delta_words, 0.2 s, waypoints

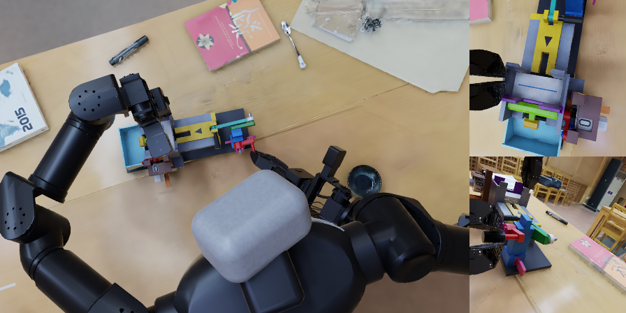R 56 1303 217, -70 43 57, 59 80 12, 16. L -189 1269 313, 6 100 7, -93 8 -35, 3. Camera 1403, 0 99 16, 100 0 0

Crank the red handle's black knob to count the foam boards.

R left 10 up 14 near 2 tipaway 1 ccw 1 tipleft 1 close 16 L left 1 down 9 near 6 tipnear 1 close 1
